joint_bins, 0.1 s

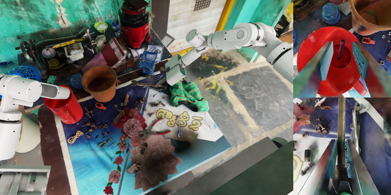R joints -4 89 -68 -37 27 -43 98, 576 -223 65, 18 64 -75, 86 -47 -20, 12. L joints -144 -90 127 -75 -31 90 -1, 645 225 212, 40 -27 -88, -63 -78 -4, 30. Camera 92 96 893, 45 -24 -86, -46 -89 0

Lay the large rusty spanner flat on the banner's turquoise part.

138 131 130 111 130 139 122 0 130 128 127 123 114 128 148 81
